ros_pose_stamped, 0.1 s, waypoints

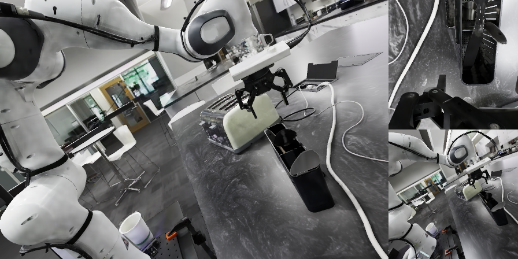R 606 -24 175, 0 0 -100, -90 43 0, 87. Camera 311 -530 416, 13 94 -30, 84 -27 -48
pose: {position: {x: 0.6062, y: -0.0236, z: 0.1748}, orientation: {x: -0.533, y: 0.846, z: -0.001, w: 0.002}}
gripper: {position: 0.0875}

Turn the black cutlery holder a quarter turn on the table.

pose: {position: {x: 0.5967, y: -0.0205, z: 0.1448}, orientation: {x: -0.529, y: 0.848, z: 0.000, w: 0.000}}
